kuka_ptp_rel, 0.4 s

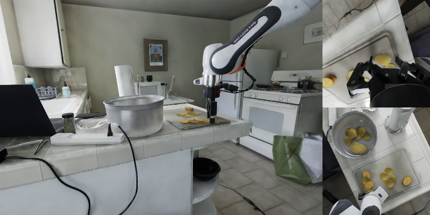R joints -12 13 9 -120 -3 133 -37, 574 -27 9, -1 1 -100, -57 82 1, 83. Camera 219 692 243, 67 -71 -21, -73 -68 -3

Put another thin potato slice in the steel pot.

PTP_REL {A1 0.08, A2 -0.09, A3 -0.07, A4 -0.32, A5 -0.19, A6 0.08, A7 0.06}
GRIP(70.0)
